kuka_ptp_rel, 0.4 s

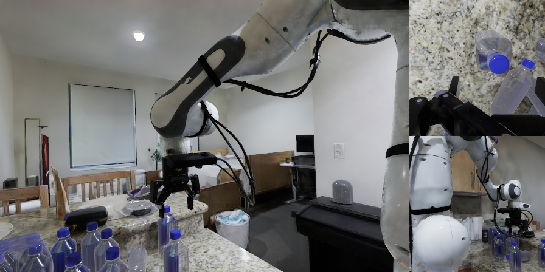R joints -5 -5 11 -130 1 126 15, 504 55 224, 0 0 -100, 16 99 0, 88. Camera 37 404 440, 70 -71 1, -71 -70 -3

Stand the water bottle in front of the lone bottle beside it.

PTP_REL {A1 0.20, A2 2.64, A3 0.67, A4 -2.79, A5 -0.60, A6 5.33, A7 1.20}
